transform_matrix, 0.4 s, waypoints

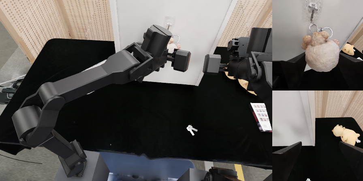R 354 -239 290, 78 3 -62, 5 -100 0, 86. L 368 -34 303, 84 -36 -41, -32 -93 16, 56. Camera -123 -3 719, 59 10 -80, 16 -99 0
right matrix: 0.620 0.045 0.783 0.354 0.031 -0.999 0.033 -0.239 0.784 0.004 -0.621 0.290; gripper: 0.086
left matrix: 0.440 -0.319 0.839 0.368 0.003 -0.934 -0.357 -0.034 0.898 0.159 -0.410 0.303; gripper: 0.056

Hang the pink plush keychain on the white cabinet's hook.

right matrix: 0.618 0.046 0.785 0.354 0.032 -0.999 0.034 -0.239 0.785 0.004 -0.619 0.290
left matrix: 0.352 -0.339 0.872 0.373 0.039 -0.926 -0.376 -0.035 0.935 0.166 -0.312 0.296; gripper: 0.052
